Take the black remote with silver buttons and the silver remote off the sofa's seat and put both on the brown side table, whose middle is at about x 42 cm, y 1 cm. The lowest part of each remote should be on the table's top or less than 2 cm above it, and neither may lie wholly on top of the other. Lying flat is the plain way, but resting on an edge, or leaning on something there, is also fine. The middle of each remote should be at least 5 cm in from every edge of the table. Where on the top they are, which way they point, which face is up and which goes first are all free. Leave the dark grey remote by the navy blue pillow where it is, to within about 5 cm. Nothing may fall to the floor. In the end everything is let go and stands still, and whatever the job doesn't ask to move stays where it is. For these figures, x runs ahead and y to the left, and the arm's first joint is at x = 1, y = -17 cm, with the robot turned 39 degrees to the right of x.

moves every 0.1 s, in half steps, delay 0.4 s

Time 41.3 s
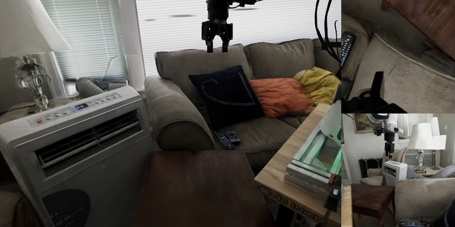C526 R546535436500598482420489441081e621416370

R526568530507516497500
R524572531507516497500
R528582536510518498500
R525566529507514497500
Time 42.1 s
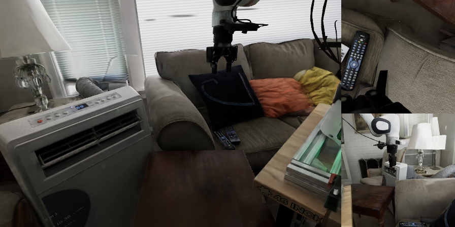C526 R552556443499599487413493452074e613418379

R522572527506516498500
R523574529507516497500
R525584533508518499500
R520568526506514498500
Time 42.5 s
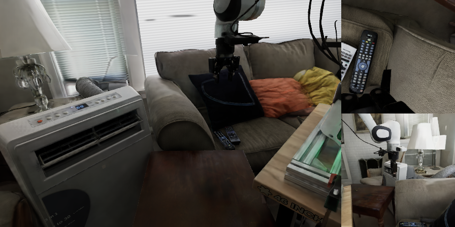C526 R556568446499600490409495458068e608420386

R520574526506516498500
R519576529506518500500
R518586533506518500500
R514568529504514500500
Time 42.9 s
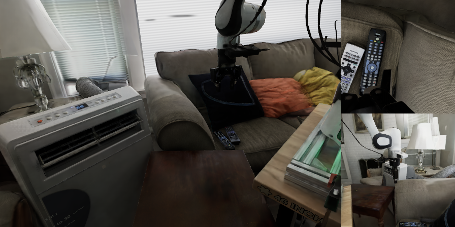C526 R559577449500600493407497463068e603423392

R513574531504514500500
R510578535504516500500
R513588536505516502500
R507572527504514500500
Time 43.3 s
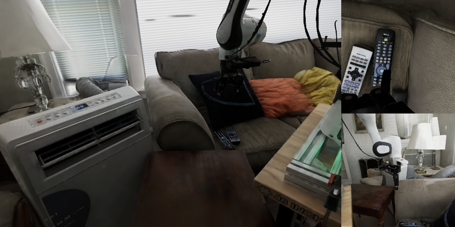C526 R563589452500600495405499470068e597429400

R506578526503512501500
R505584526503512501500
R504592531505514502500
R503574527503510503500
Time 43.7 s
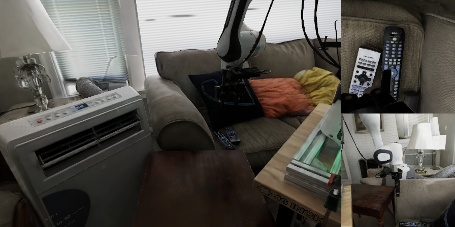C526 R566599455501600497403500476068e592436408

R505580526503508503500
R504584524502506504500
R505594528502504504500
R501576523
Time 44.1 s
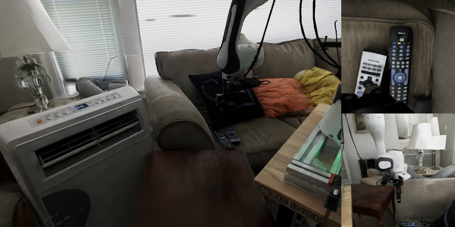C526 R568610457502600499402501480068e589445416

R501582523
R500582522
R500580522
R500562520
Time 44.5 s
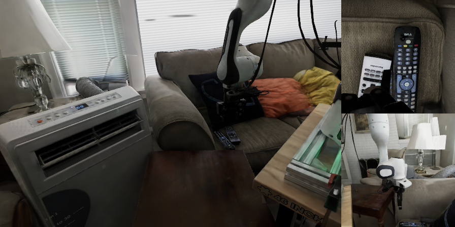C526 R570621459501600499402501482068e587454423

R497556519
R496548517
R494542516
R495538513
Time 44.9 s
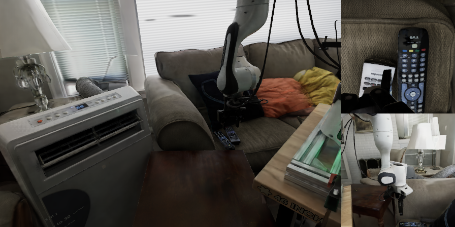C526 R571630460502600499401501483068e586463428

R495532513
R496528510
R496526510
R496524510
